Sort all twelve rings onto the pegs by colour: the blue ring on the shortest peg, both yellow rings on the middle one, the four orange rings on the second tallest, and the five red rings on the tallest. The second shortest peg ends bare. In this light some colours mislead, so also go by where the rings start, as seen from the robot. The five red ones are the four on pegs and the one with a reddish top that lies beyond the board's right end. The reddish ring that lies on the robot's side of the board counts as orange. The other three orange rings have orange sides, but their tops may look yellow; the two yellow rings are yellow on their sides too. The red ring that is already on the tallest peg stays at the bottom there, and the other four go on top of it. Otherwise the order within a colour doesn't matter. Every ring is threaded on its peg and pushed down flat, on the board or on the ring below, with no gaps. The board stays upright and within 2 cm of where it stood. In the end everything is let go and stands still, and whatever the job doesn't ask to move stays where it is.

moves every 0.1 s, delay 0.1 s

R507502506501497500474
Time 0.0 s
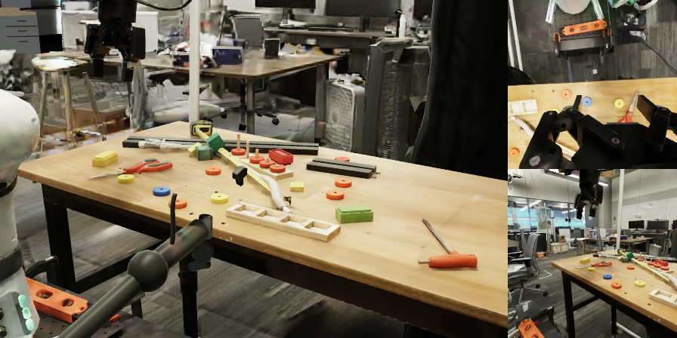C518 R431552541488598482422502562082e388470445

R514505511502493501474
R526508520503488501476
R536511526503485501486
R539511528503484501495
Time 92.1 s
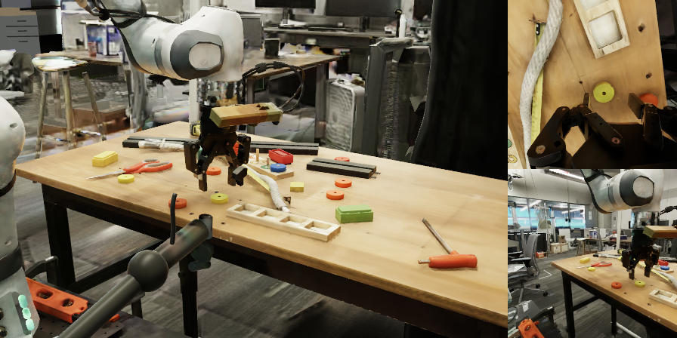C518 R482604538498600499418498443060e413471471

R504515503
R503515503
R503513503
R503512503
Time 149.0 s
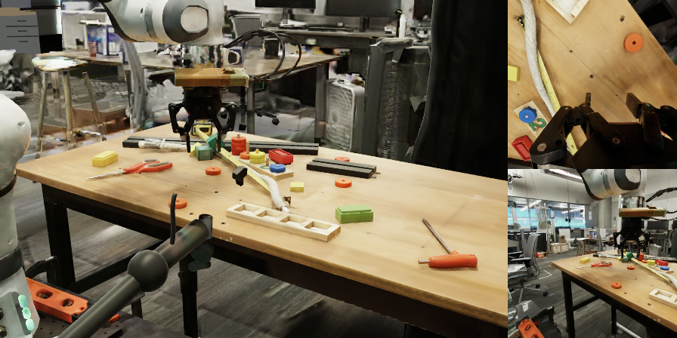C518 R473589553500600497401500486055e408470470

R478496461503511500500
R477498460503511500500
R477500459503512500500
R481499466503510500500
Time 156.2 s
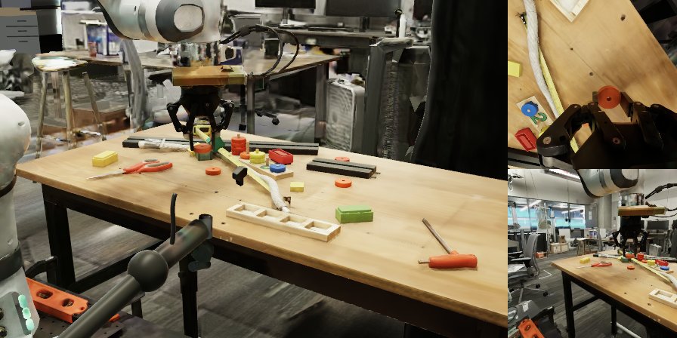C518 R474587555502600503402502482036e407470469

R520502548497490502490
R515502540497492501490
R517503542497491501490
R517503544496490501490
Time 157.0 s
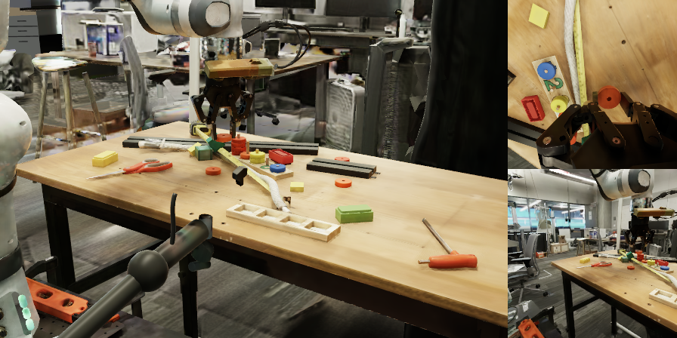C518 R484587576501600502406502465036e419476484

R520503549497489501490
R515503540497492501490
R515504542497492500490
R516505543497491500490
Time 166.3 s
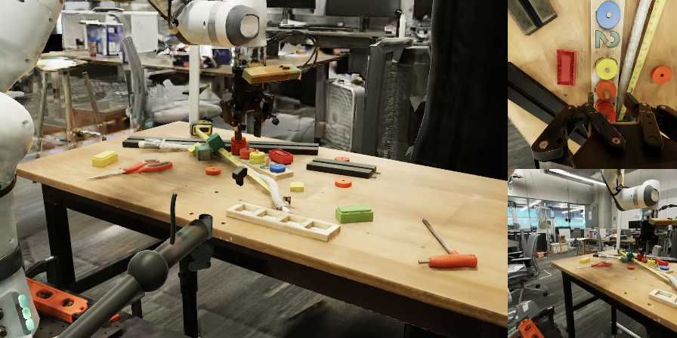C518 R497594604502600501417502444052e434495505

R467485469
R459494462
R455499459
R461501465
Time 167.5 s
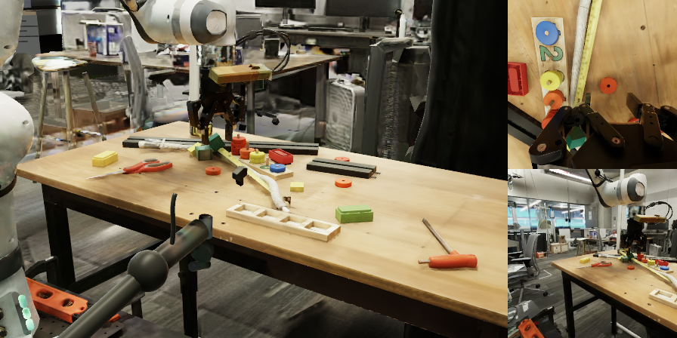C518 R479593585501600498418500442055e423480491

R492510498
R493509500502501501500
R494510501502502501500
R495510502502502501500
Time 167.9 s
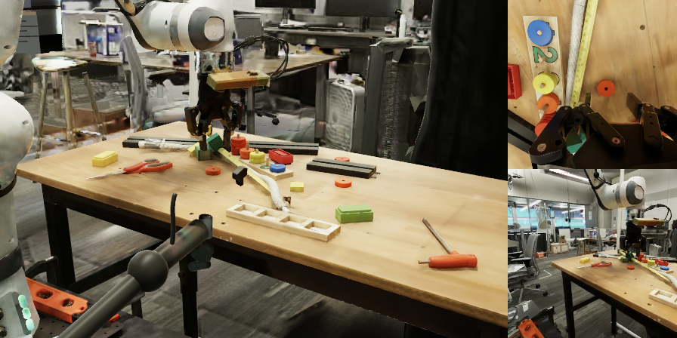C518 R478596584501600498418500442055e423480491

R495509502502502501500
R496507503
R496506503
R496505504
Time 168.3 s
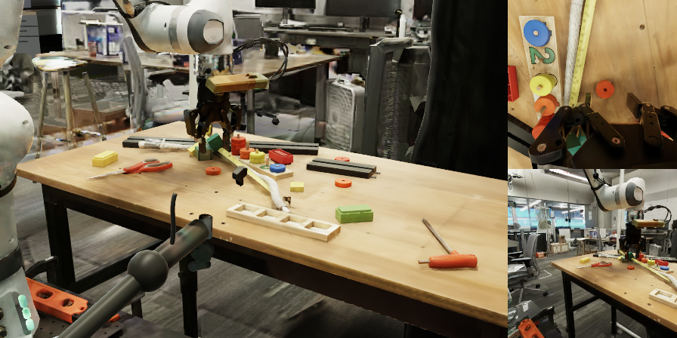C518 R478597583501600498418500443055e423480491

R497505504
R497505504
R497504503
R497503502
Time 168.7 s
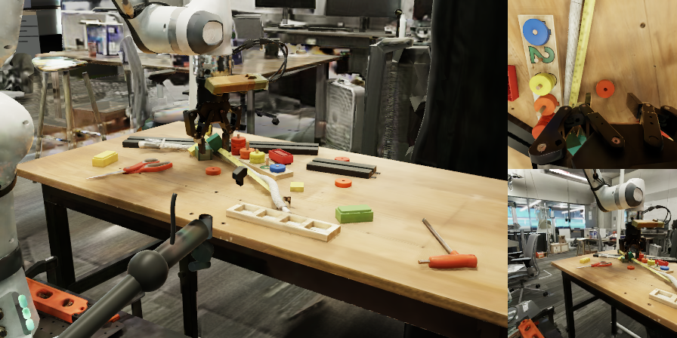C518 R477598584501600499418500443055e423480491

R499502502
hold
hold
hold
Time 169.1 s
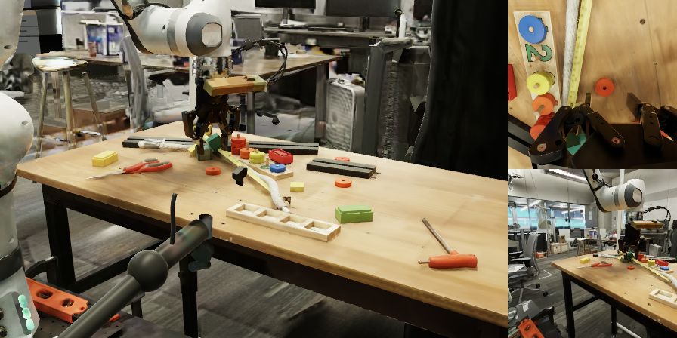C518 R477598584500600500417500444055e423480491

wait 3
R501505501
R501511500
R501517500
R501519499
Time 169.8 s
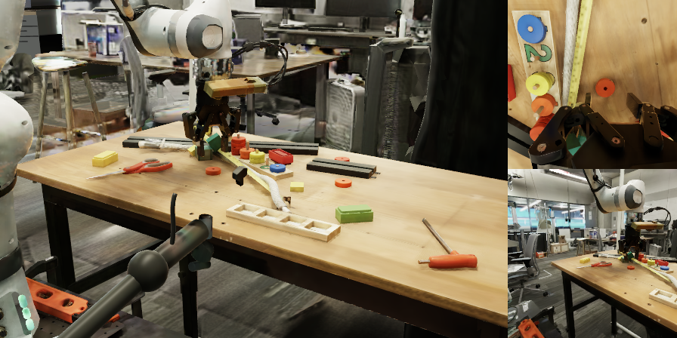C518 R477600584500600500417500444055e423481492

R501515499
R501513498
R501511498
R501509497
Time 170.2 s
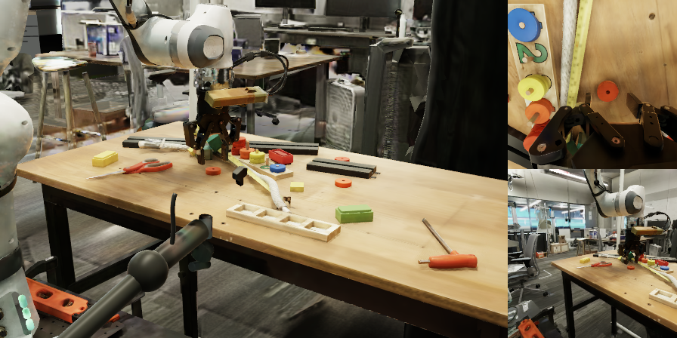C518 R477605585500600500417500444055e425482494

R500509497
R501508497
R501508497
R501507497
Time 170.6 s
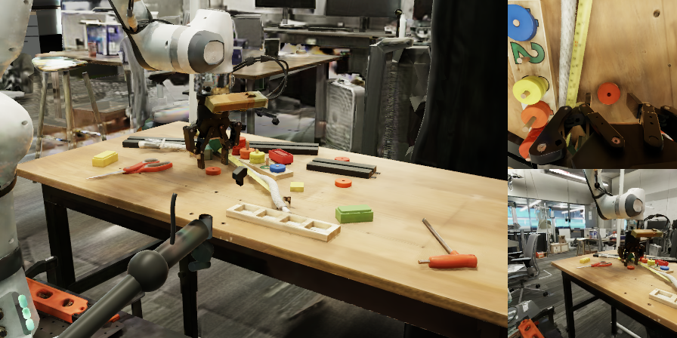C518 R477607585499600500417499444055e426483495

R501506496
R501505496
R501503496
R501502496
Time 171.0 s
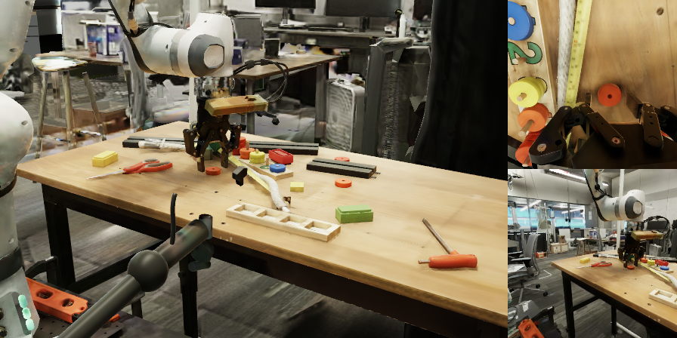C518 R477609585499600500417499444055e426484495

R501501496
R501500496
R502500496
R502500497
R502499497
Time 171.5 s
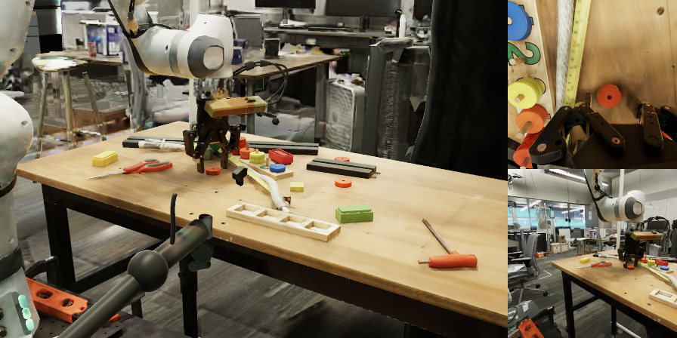C518 R477610585499600500417499444055e426484495

R502499497
R501498498
R501498499
R500498499
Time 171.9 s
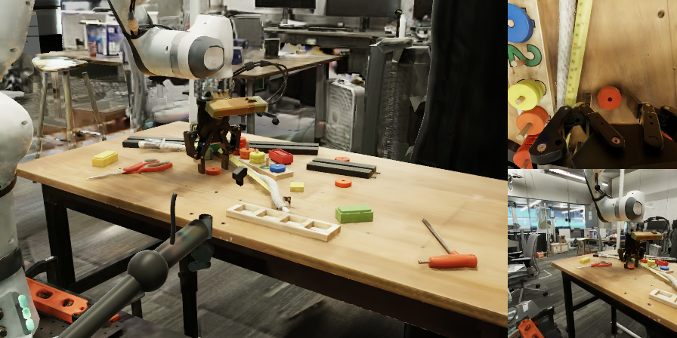C518 R477610584500600500417500444055e426484495

R499498499
R499498500
R499498500
hold
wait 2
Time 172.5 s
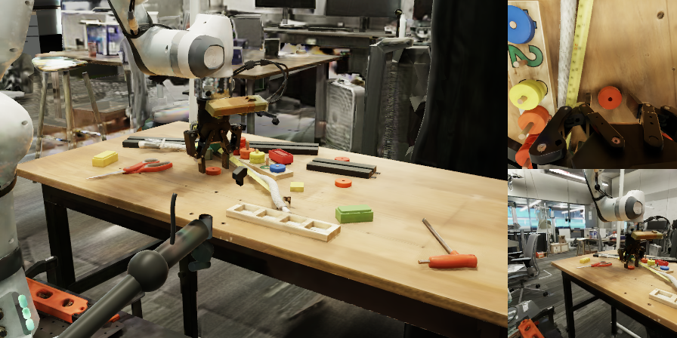C518 R477609584500600500417500444055e426484495

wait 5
R500500500500500500460
R500500500500500500460
R500500500500499500461
R500500500500499500470
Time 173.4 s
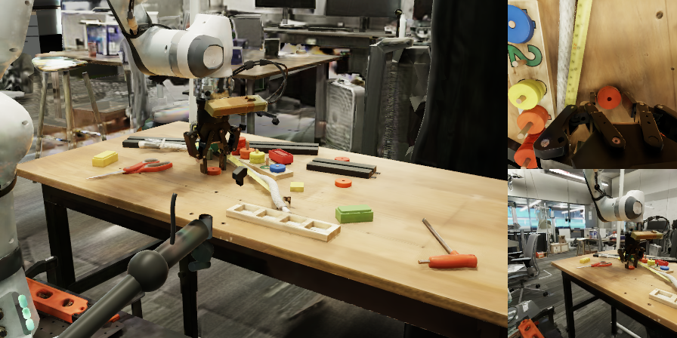C518 R477609584500600500417500444039e426483495

R500500500500500500477
R500500500500500500477
R500500500500500500477
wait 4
R499493499
R499485498
R499471498
R499459498
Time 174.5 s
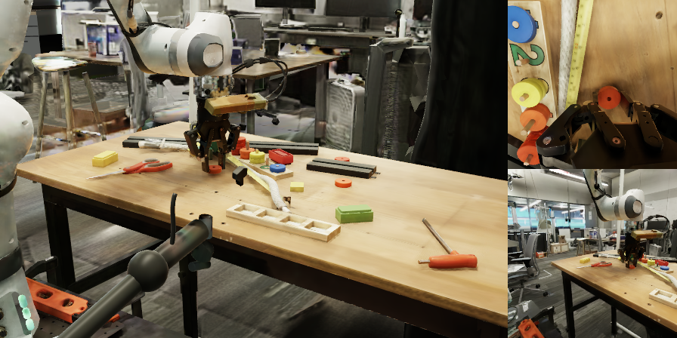C518 R477607585501600500417501444036e425482494

R502454502
R505452506
R510460514
R515469519
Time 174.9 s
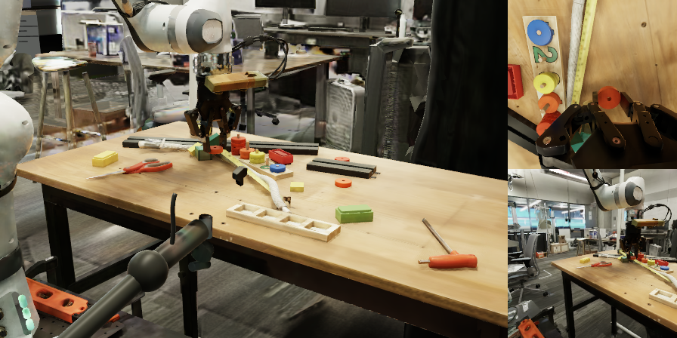C518 R479595585503600500417502444036e422480491

R522482527500499503490
R528492533499499503490
R534501540499499504490
R536507542499499504490
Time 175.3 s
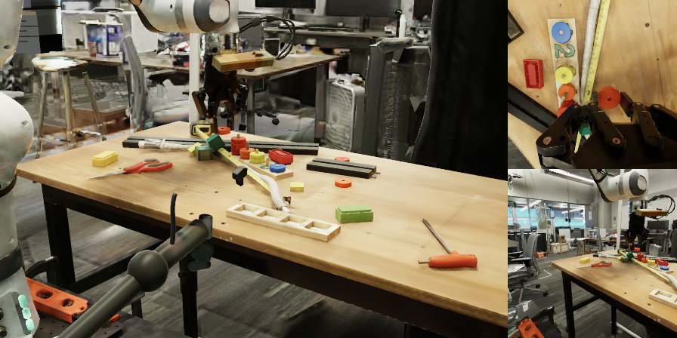C518 R484586591503600501417503445036e424482493

R532510537499498503490
R529513533499498503490
R524513528499498502490
R521511525499498502490
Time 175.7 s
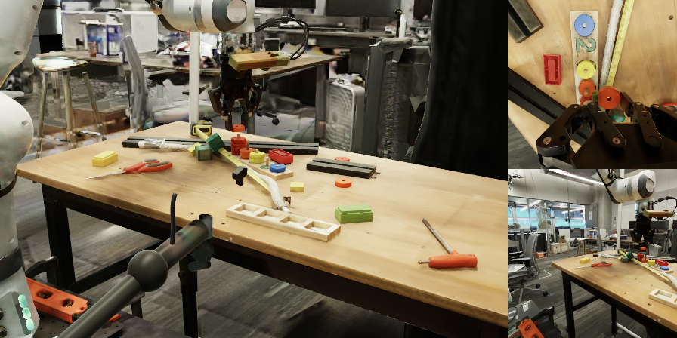C518 R491587598502600501416502445036e429488499

R517509520499498502490
R513511516499498502490
R510512512499498502490
R508514510499497502490
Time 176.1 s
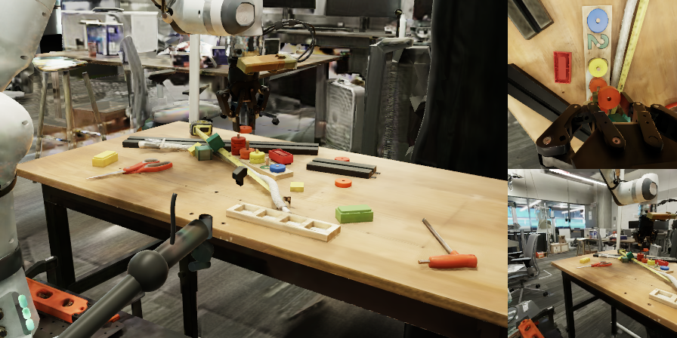C518 R495589603502600501416502445036e433492503

R506514508499497502490
R506512507499498502490
R505512507
R505512506
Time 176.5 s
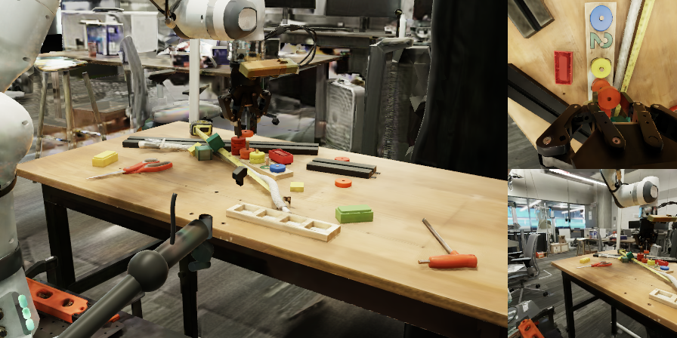C518 R496592603501600500416501445036e434494504

R504511506
R504509506
R505507506
R505505507
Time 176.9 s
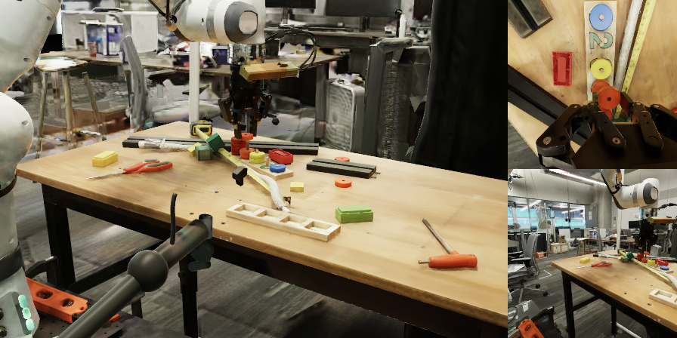C518 R495594603501600500416500445036e434495505

R505505507
R504505506
R503504504
R501502502
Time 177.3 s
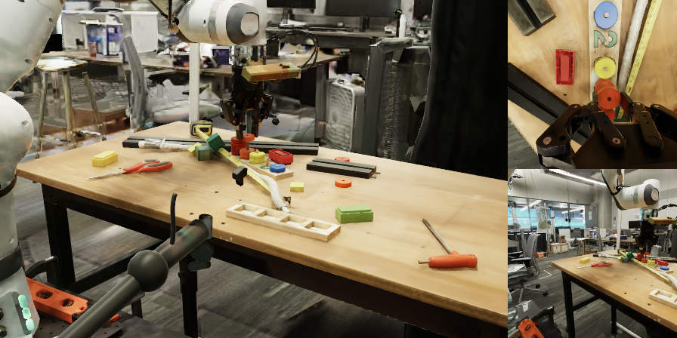C518 R497595605501600500417501444036e435496506

hold
R499498499
R498498499
R498499499
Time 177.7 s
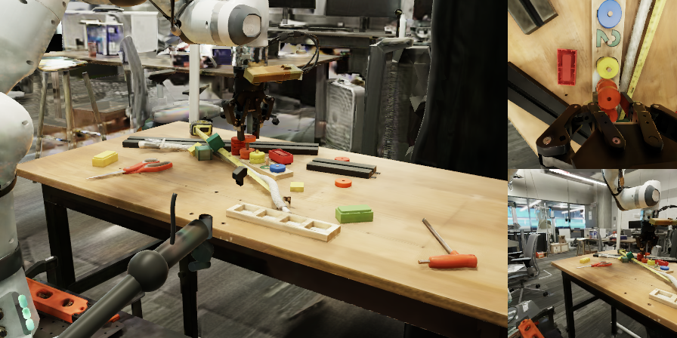C518 R497595605500600500417500444036e436498507

R498499499
R498499499
R498499499
R498499499
R498499499
R498499499
R498499499
R498499498
R498499498
R498499498
R498499498
R498500498
R499500498
hold
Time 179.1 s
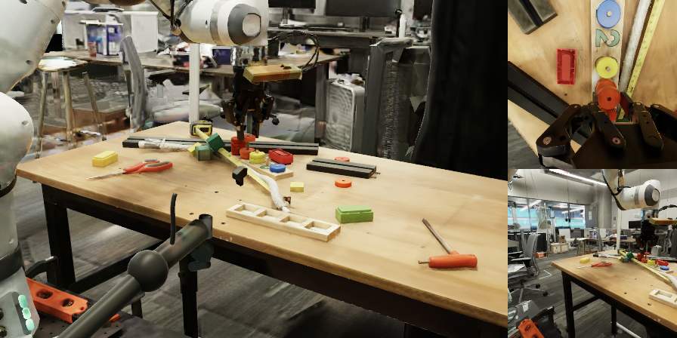C518 R497595605500600500417500444036e436497507

hold
hold
hold
hold
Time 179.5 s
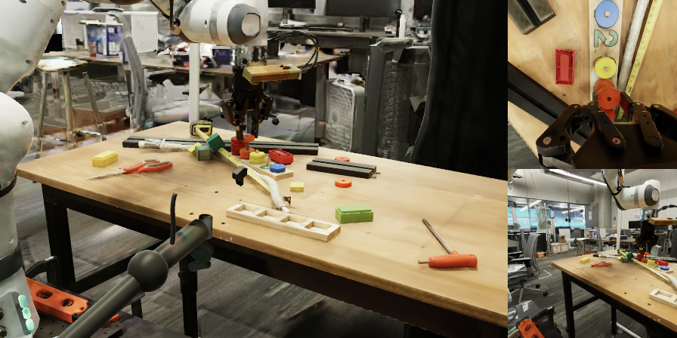C518 R496595605500600499417499444036e435497506

hold
R501502501
R501504502
R501505502
R501505502
R502504503
R502504503
R502504503
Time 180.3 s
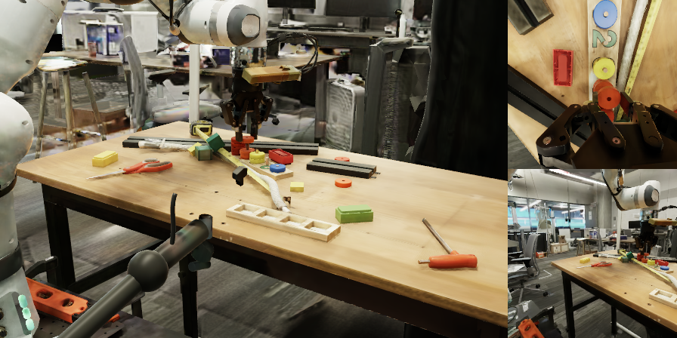C518 R496596604500600499417499444036e435497506

R502504504
R503504504
R503504504
R503504504
R502504503
R502505502
R502506502
R501509501
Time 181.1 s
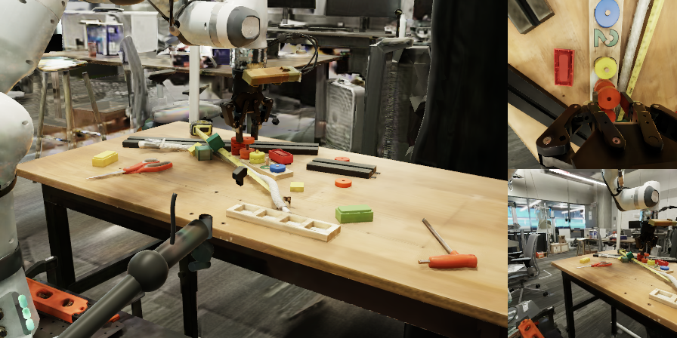C518 R496596605500600500417500444036e436497507

R501511500
R500509500
R500508500
R501508500
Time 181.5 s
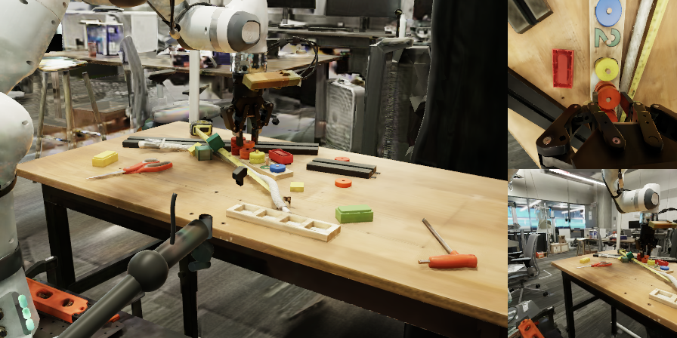C518 R496599605500600500417500444036e436498507

R501506500
R501506500
R501505500
R500503500
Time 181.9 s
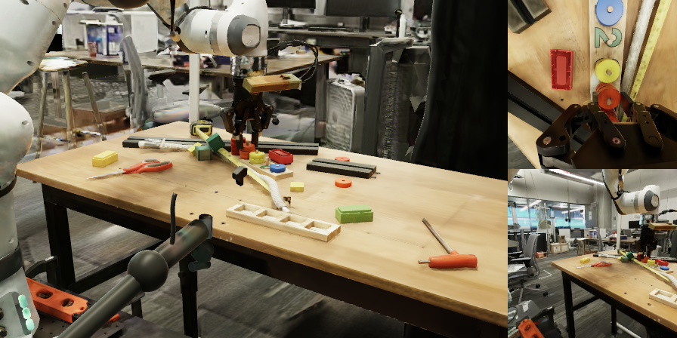C518 R496601605500600500417500444036e436498507

R500502500
R500502500
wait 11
R500502500500499500515
R500502500500499500515
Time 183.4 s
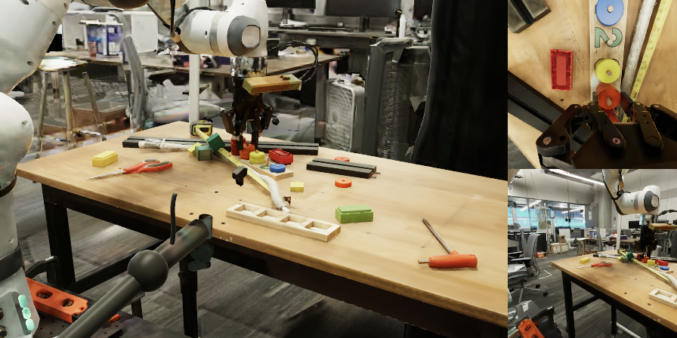C518 R496601605500600500417500444036e436499507

R500502500500500500515
R501500500500500500508
R501495501
R502493501
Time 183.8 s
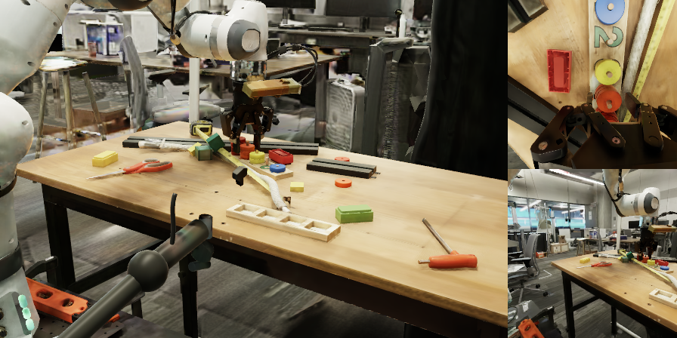C518 R496603605499600500417499444051e437499508

R501493501
R501493500
R500494500
R500496499
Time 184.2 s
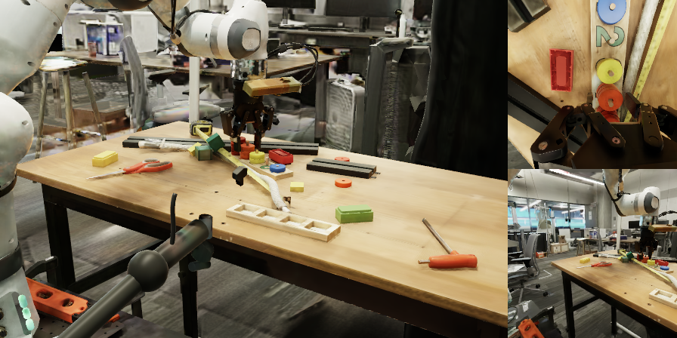C518 R497602605500600500417500444051e437499508

R499498498
R498492496
R497485495
R499472493
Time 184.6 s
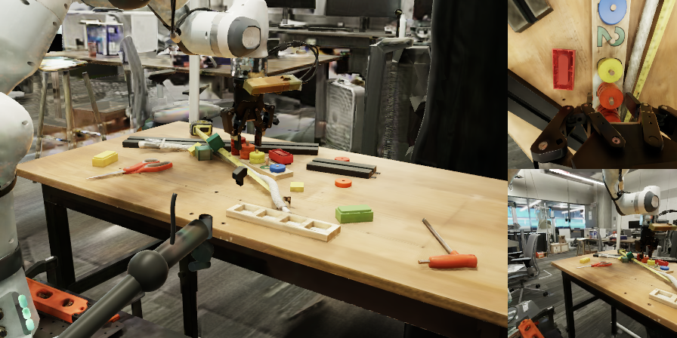C518 R497601605500600501417501444051e436498507

R502462491
R513465484499499500509
R523472477499499501509
R524484477499499501507
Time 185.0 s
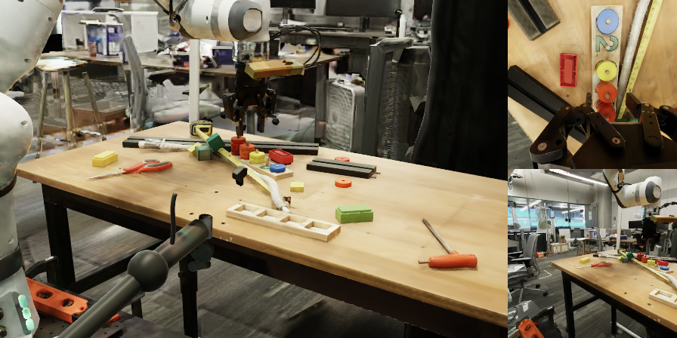C518 R499591603501600500417501444056e435495505

R529494474
R531500474
R533502473
R535502471
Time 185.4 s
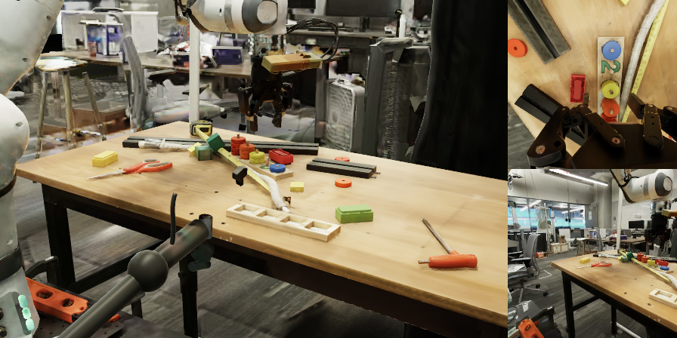C518 R510588594501600500417501444060e438494501

R536502471
R536502472
R536503474
R536503475
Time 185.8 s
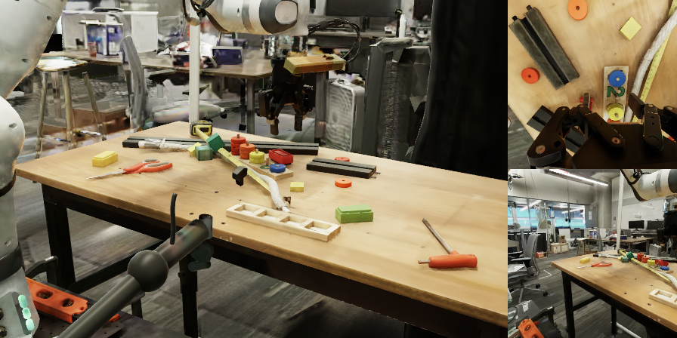C518 R520587585502600499417501444060e441494498

R536505476
R537506477
R538506477
R538506478
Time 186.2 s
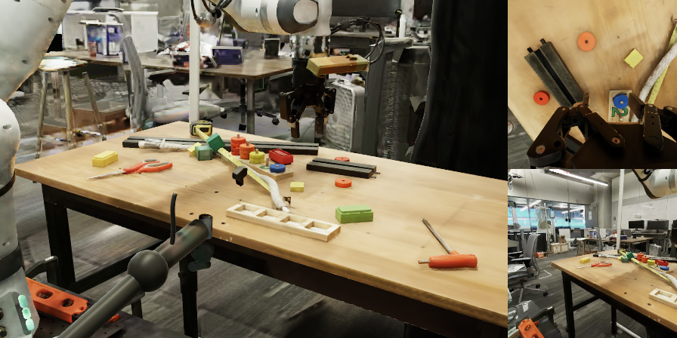C518 R532587575502600499417501444060e445495495

R538509479
R535512481
R531514485
R521512494502499502500
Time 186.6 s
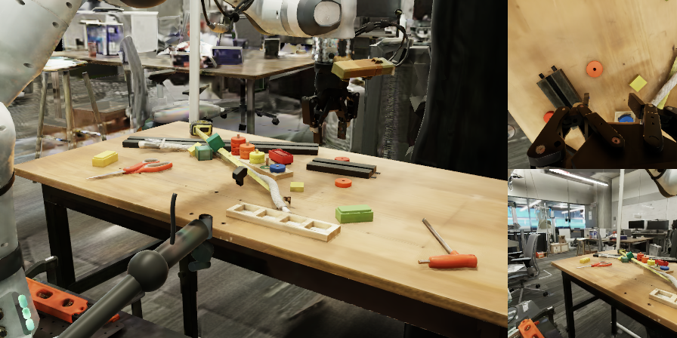C518 R544588565502600498417501444060e450499493

R514516499502499502500
R509518502
R508520503
R508520504
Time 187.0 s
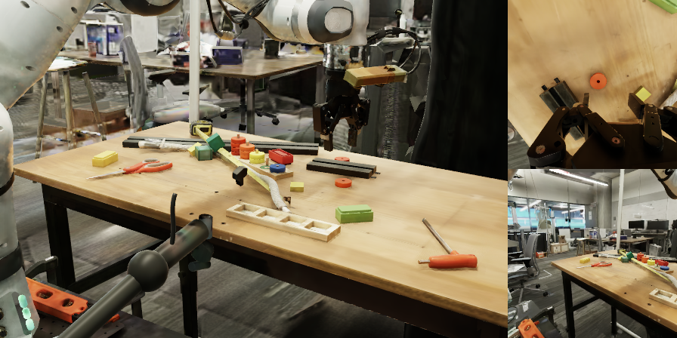C518 R547591563501600498417500444060e452501493

R509518504
R509514505
R508513506
R507514507
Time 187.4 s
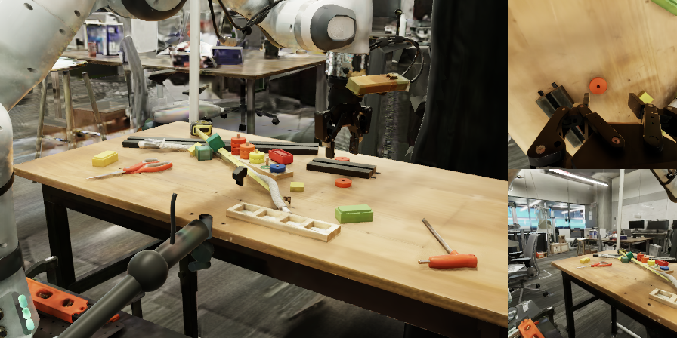C518 R548594562500600498417499444060e453502493

R506515508
R505516508
R505513507
R505511507
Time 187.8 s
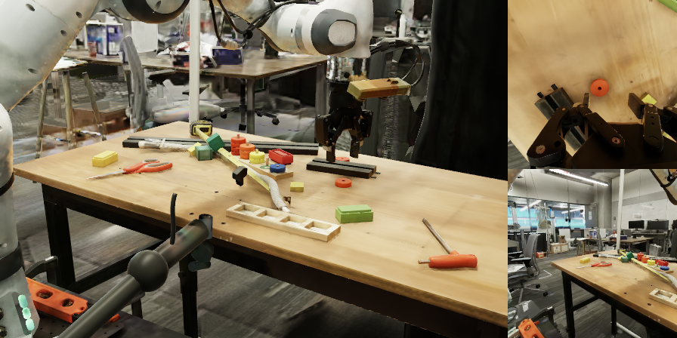C518 R548596562500600498417499444060e454503493

R504508507
R504507507
R504507507
R504507507
